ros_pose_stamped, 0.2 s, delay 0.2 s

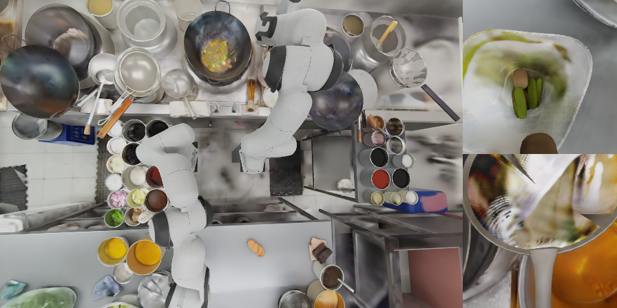R 612 -303 239, 5 0 -100, -2 -100 0, 11. L -729 179 147, 5 -1 -100, 41 91 1, 13. Camera -89 -3 1053, 7 -8 -99, 0 -100 8
right_pose: {position: {x: 0.6117, y: -0.3030, z: 0.2395}, orientation: {x: 1.000, y: -0.010, z: 0.024, w: 0.002}}
right_gripper: {position: 0.0108}
left_pose: {position: {x: -0.7289, y: 0.1788, z: 0.1473}, orientation: {x: 0.210, y: 0.977, z: 0.001, w: 0.026}}
left_gripper: {position: 0.0128}

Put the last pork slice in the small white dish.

right_pose: {position: {x: 0.6118, y: -0.3029, z: 0.2394}, orientation: {x: 1.000, y: -0.010, z: 0.024, w: 0.002}}
right_gripper: {position: 0.0000}
left_pose: {position: {x: -0.7431, y: 0.1587, z: 0.1507}, orientation: {x: 0.183, y: 0.983, z: 0.001, w: 0.002}}
left_gripper: {position: 0.0137}
